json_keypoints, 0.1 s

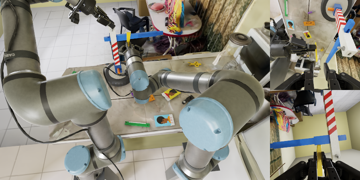R 523 40 384, 97 11 -19, -9 99 12, 14. L 545 113 495, 2 -67 -75, 97 18 -14, 28. Camera -155 49 945, 56 -3 -83, -9 -100 -3
{"right": {"points": [406.4, 26.3, 407.5, 524.8, 23.0, 382.1, 521.8, 56.4, 386.2]}, "left": {"points": [543.0, 193.4, 584.3, 568.5, 117.8, 491.5, 521.6, 109.2, 498.1]}}

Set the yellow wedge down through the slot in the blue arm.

{"right": {"points": [409.6, 50.6, 419.2, 528.3, 61.8, 401.8, 524.9, 81.6, 403.1]}, "left": {"points": [542.8, 193.4, 584.4, 568.4, 117.8, 491.6, 521.6, 109.2, 498.2]}}
